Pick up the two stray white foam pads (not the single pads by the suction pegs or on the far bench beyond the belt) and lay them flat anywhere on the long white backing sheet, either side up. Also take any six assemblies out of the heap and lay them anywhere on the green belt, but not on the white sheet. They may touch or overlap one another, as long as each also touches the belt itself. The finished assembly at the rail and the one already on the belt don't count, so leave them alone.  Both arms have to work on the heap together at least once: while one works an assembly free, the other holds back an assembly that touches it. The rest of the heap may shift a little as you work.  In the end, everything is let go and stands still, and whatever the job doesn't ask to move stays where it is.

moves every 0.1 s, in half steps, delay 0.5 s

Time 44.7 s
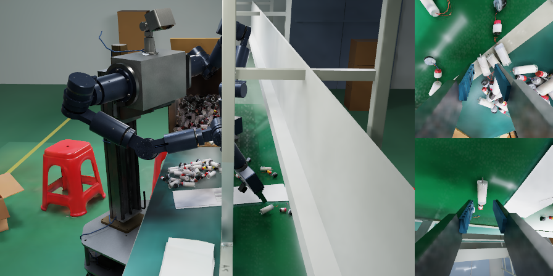C520 R552694619551585516469500595031e445642616 L515691718503600500426502433031e537556750

hold
R499496513498494501500e503498501
R491482544496476501500e503496501
R476468586490454499500e500498500
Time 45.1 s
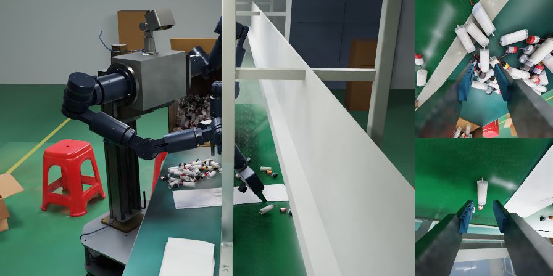C520 R552694619551585516469500595031e445642616 L509690720500600501423500437031e535556748

R455462622484436498500e500498500
R427466650483418500500e501498502
R393476666479402502500e502496503
R356490662476394504500e502496503
R326504646477388508500e502496506
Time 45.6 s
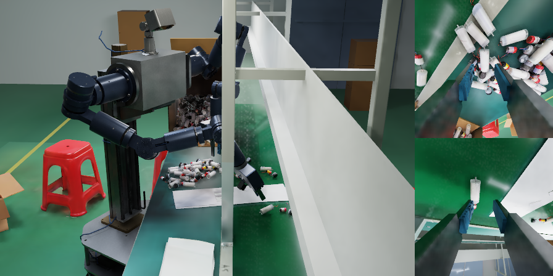C520 R549691628547586522453504588031e446641616 L509690720500600501423500437031e535556748

R312516612479390512500e504496507
R312522576482396512500e502498506
R332520543485410513500e501498504
R373516518489434512500e503498505
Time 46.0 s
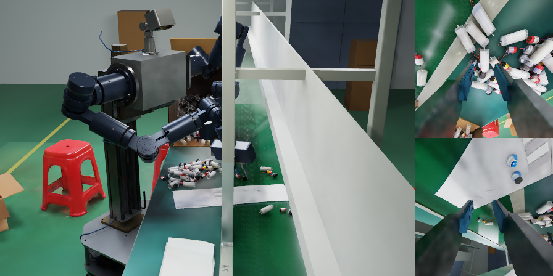C520 R526684663525590535406514532031e446640617 L509690720500600501423500437031e535556748

R422510506493462507500e502498503
R474504501497488502500e501498502
hold
hold
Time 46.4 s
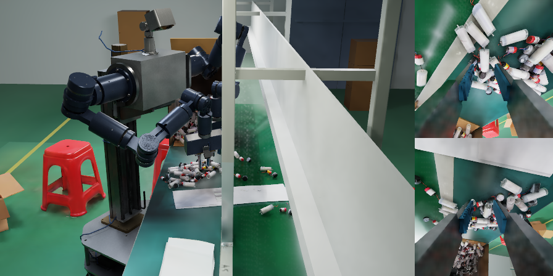C520 R487688681491596528412505454031e447639618 L509690720500600501423500437031e535556748

hold
hold
R498506501 L500508500
R498512501500498500500 L500516500
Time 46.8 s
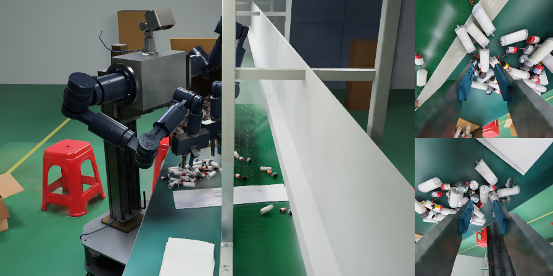C520 R477689682484596523420501439031e447639618 L509690720500600501423500437031e535556748

R500514500 L500516500500498500500
R500514500500498500500e491522516 L499516498
R498514501e489524519 L499518498
R498514501 L500518500500498500500
R498514501501498502500 L500516500e511518495
R499514498 L498516501500498500500e514520495
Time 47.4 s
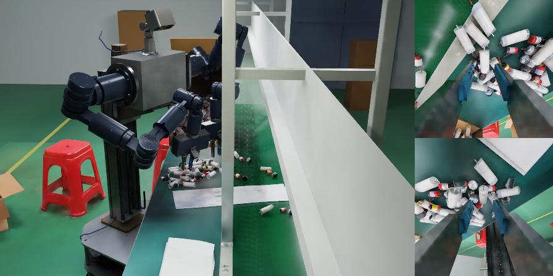C520 R477691682483596522421500438031e446641619 L509692720500600501423500436031e535557747

R500508500 L501510502
R498506501e495512511 L500508500
R498510501e493514512 L499512498
R500510500 L499510498500498500500
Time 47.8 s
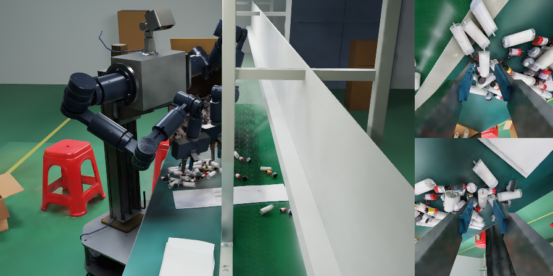C520 R477694682483596522422500437031e444644620 L510696720501600501424501435031e534559745

R500508500 L498506501e513512501
R500508500 L498506501e517514503
R500508500 L500508500
R500508500 L500508500
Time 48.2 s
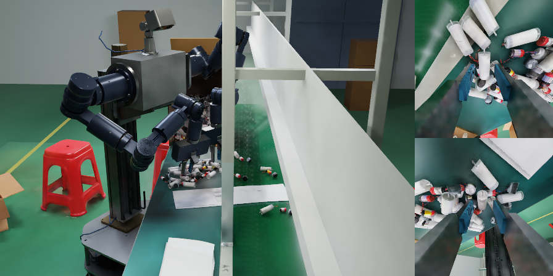C520 R476697682482596522422500437031e443645621 L509699719500600501424500435031e536562744

R501506502 L500506500
R500506500 L500506500
R500504500 L500504500e515512504
R500504500 L500504500e518514505
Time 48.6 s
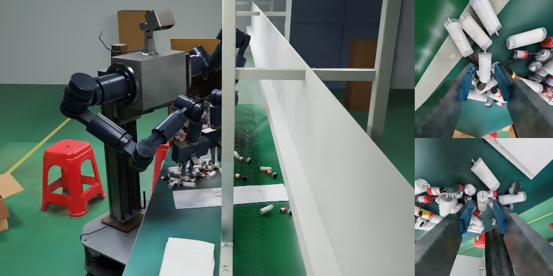C520 R476698682482596522422500437031e443646622 L509700720500600501425501434031e537564744

R500506500 L501506502
R500506500 L498504501
R500504500 L500504500
R500504500 L500504500
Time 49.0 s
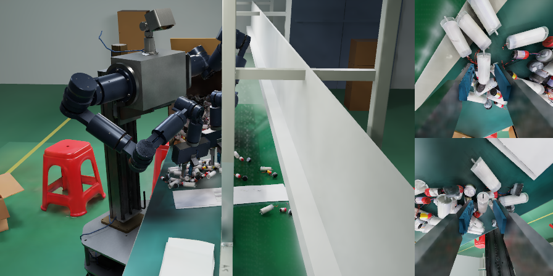C520 R476699682482596522422500437031e442647622 L510701720501600501425501434031e538566743

R500506500 L500504500
R500504500 Le513512505
R500504500 L500502500e515512504
R500504500 L500504500
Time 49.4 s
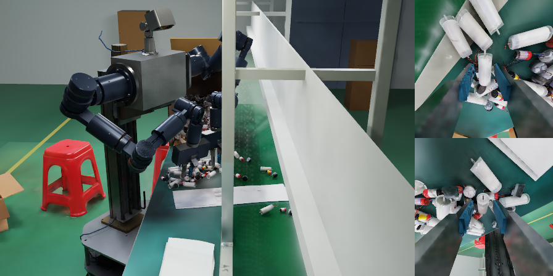C520 R476700683482596522422500437031e442647622 L509702720500600501425501434031e540568744

R500504500 L500504500
R500504500 L498504501
R500504500 L498504501
R500504500 L500504500
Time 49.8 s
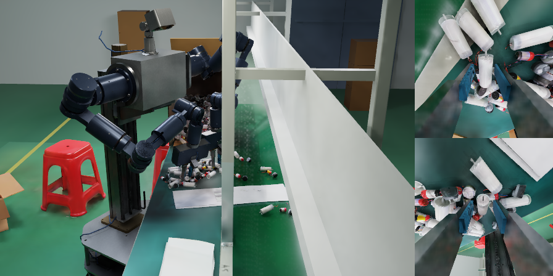C520 R476701683482596522422500437031e442648622 L510703720501600501425501434031e540569744

R500504500 L500504500e512510504
R500504500 Le513510505
R500502500500500500479 L500502500500500500480
R500502500500500500479 L500500500500500500480
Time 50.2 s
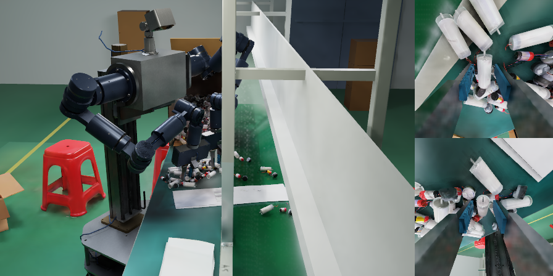C520 R477702683482596522422500437031e441648622 L509704719500600500425500434031e541570744

R499502498498500501488 L501500502500500500491
R499502496498500501492 L501500502500500500492
R499500498500500500492 L500500500500500500492
R500500500500500500492
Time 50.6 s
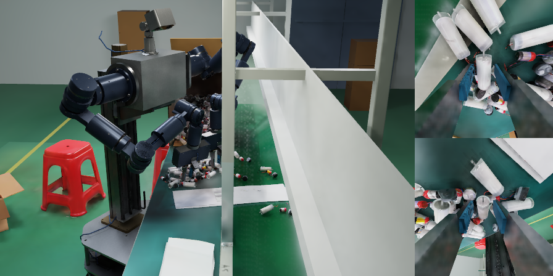C520 R477702683483596523422501437027e441648622 L509704719500600500425500434025e542571744

hold
hold
hold
hold
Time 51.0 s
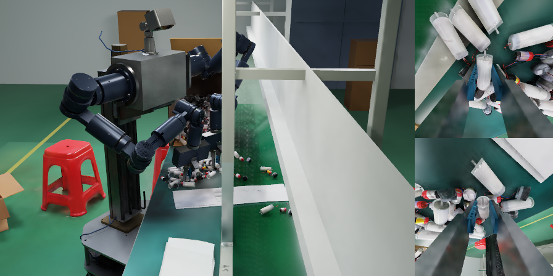C520 R477703683483596522422501437018e441648622 L509704719500600500425500434020e542571744

R500484500 L500470500
R499468498 L500442500
R500476500 L503452501
R501486502 L508470504
R500488500 L511474505
R500488500 L511474505
R501488502 L509474506e491468516
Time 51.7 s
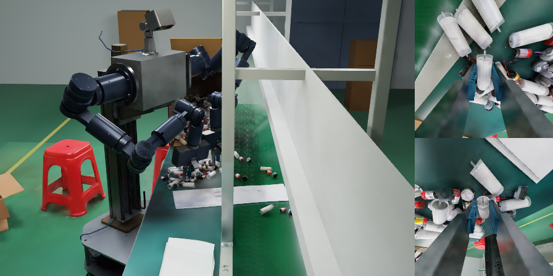C520 R476700682482596522422499437018e442647622 L509699720500600501425500434020e543569746

R501488502 L509474506e488466515
R500490500 L509476503
R500490500 L512480507
R498488501 L514482510
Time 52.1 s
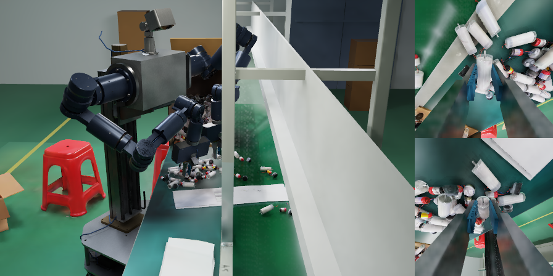C520 R476698682482596522422499437018e443646622 L511693721500600501425501434020e544564750

R498488501e498506508 L516480509
R498488501e498506508 L516480509e497476521
R497488502 L516482509e493474519
R497490499 L514484507
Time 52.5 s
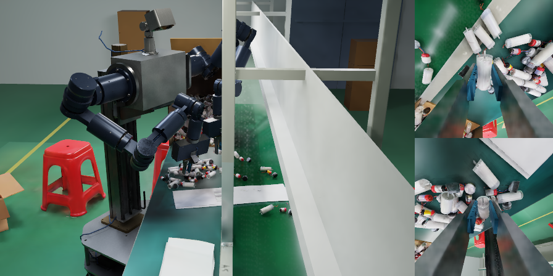C520 R476695682482596522422499437018e444645622 L513688722500600501425500434019e544558754

R497490499 L513484508
R498492501 L510486508
R494478502 L526468517
R491462501 L542450527
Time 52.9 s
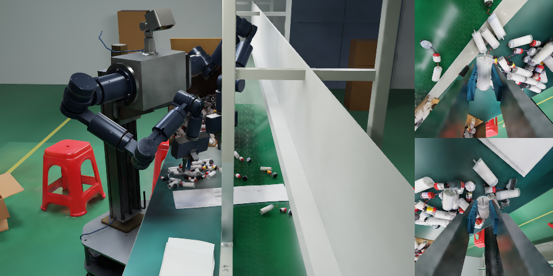C520 R476693682482596522422499437018e444645623 L516684724500600501425500434019e545555758

R496476501 L526468514e504476541
R500494500 L506492501e493488507
hold
hold
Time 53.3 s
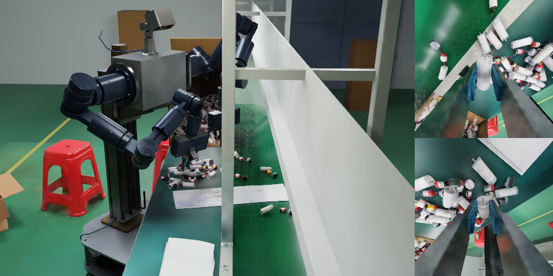C520 R475690682482596522422499437018e444645623 L520679727500600501424500435019e547551764

hold
L506504501e502502499
L523516506500496493490e501504497
L545528513500490486490e498506489
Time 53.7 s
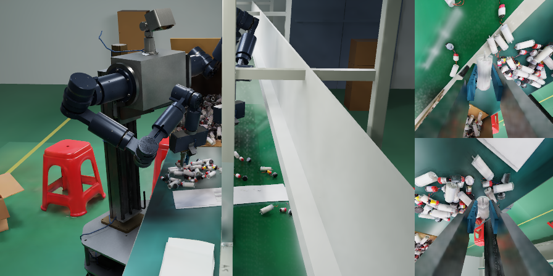C520 R474686682482596522422500437018e445644623 L524675729500600501425500434019e548548770

L564538520499488481490e497506488
L577544525498488479490e496508483
L584546532497488478490e494510480
L585546537497488478490e493510478
L580542540495492479490e492512477
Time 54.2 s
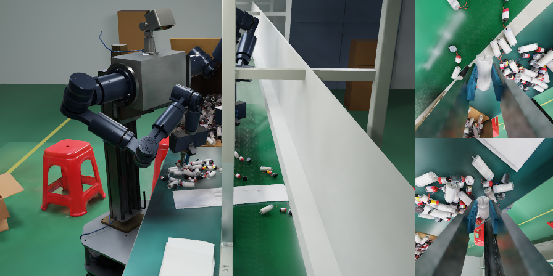C520 R474686682482596522422500437018e445644623 L529678730506600500428504431019e548549769

L570536542496494483490e492512477
L561532544497496488490e490512475
L550528546498498489490e489512476
L537524545500500493490e490512478
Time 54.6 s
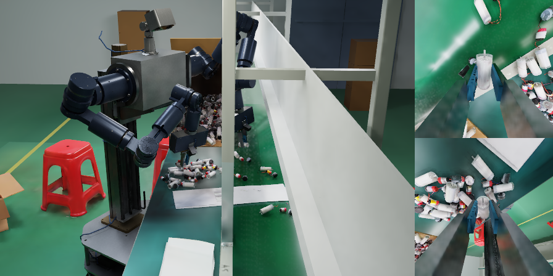C520 R474686682482596522422500437018e445644623 L545686735520598500436513424019e547550766

L525520541e492510481
L518514534e493508486
L513510527e495506489
L506506516e497504492
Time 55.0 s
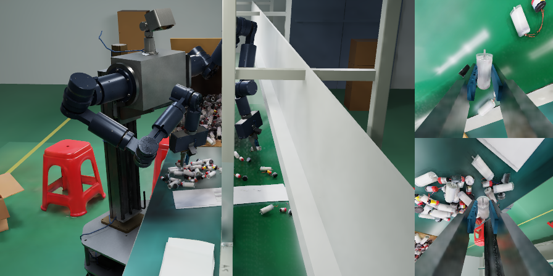C520 R474686682482596522422500437018e445644623 L561695746533594498443518420019e545553760

L502502506e499502498
hold
hold
hold
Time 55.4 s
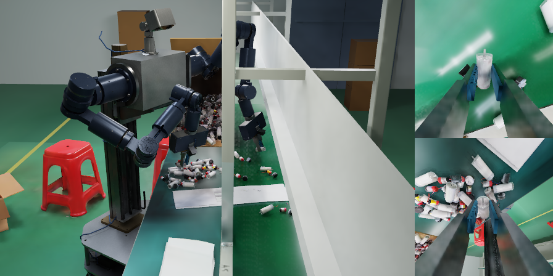C520 R474686682482596522422500437018e445644623 L566698753534594498443519420019e543555757

hold
R510500501501506497490e500500500
R540498502504522495490e500500500
R578494498507542493490e502498499
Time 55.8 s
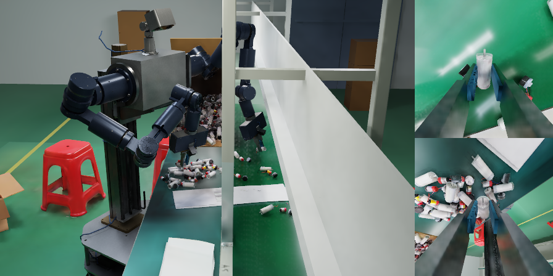C520 R474686682482596522422500437018e445644623 L566698754534594498443519420019e543556756

R613492489510562491490e502498499
R642490472512578489490e501500497
R660490448515590490490e501498497
R671492421518596488490e499500496
R670496391519600489490e501500497
R657504365520600491490e502500499
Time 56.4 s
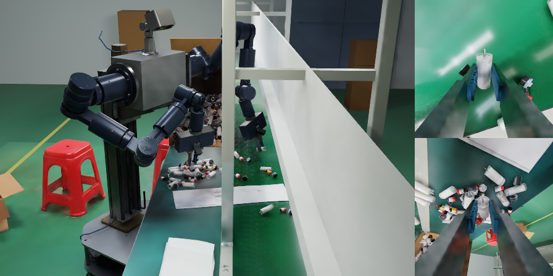C520 R486685682492595529409505458018e445644622 L566698754534594498443519420019e543556756

R636514348518598490490e501500497
R609524340517592493490e501500497
R583534340516584494490e502500499
R560542353513574494490e501502502
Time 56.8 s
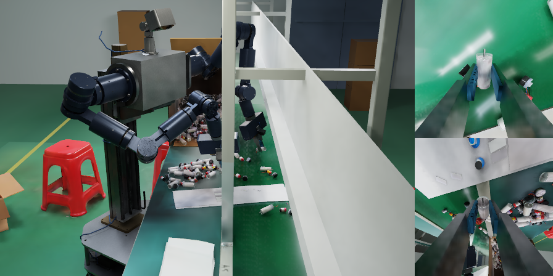C520 R527684665527590534409513538018e445644622 L566698754534594498443519420019e543556756

R539544372511562495490e500504500
R523542395511550495490e500502500
R512538417507540496490e498504501
R505530446503528498490e498502501
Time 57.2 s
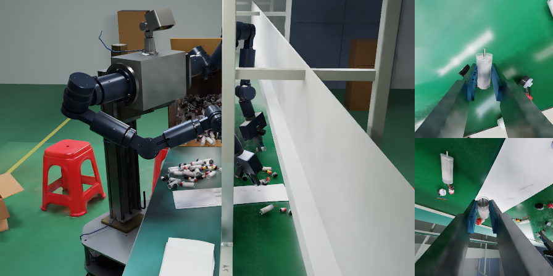C520 R552689630551584516459507591018e446644621 L566698754534594498443519420019e543556756

R503518472502514499490e501502502
R501504490e500500500
hold
hold
